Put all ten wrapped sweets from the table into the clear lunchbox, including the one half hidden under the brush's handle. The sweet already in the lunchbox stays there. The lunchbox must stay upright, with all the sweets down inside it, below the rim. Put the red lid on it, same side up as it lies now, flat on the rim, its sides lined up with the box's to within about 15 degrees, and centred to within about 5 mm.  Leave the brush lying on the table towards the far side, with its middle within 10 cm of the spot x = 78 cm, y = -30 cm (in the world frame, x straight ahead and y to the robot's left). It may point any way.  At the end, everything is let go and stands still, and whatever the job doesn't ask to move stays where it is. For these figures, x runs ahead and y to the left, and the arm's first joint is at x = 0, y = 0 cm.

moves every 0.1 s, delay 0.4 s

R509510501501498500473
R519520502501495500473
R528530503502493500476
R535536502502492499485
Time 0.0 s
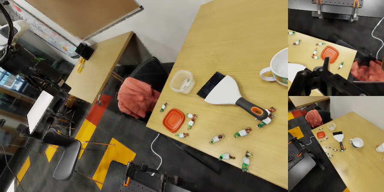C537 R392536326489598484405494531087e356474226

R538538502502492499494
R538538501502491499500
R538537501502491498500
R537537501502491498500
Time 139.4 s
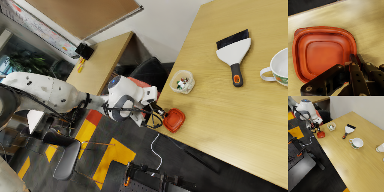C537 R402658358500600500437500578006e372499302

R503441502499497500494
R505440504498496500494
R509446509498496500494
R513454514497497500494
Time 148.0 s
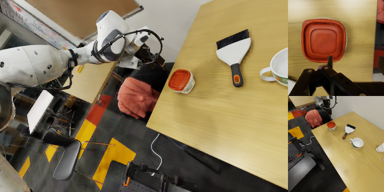C537 R426620397498600502423497564085e377500301

R500497499
hold
hold
hold
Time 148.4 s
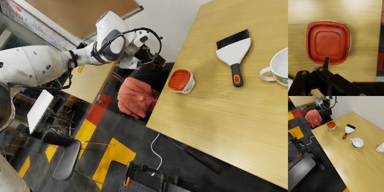C537 R426620395500600500422500563087e377500301

hold
hold
hold
hold
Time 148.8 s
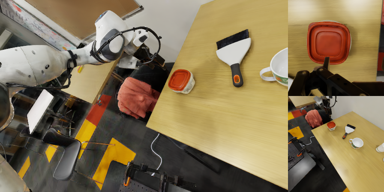C537 R426619395500600500423500564087e376499301

hold
hold
hold
hold
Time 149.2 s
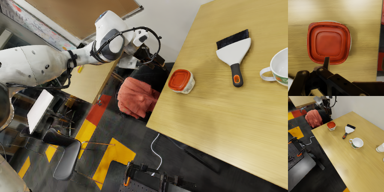C537 R426619395500600499423500564087e376499301

hold
hold
hold
hold
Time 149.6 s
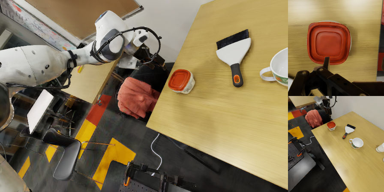C537 R426619395500600499423500564087e376499301

done
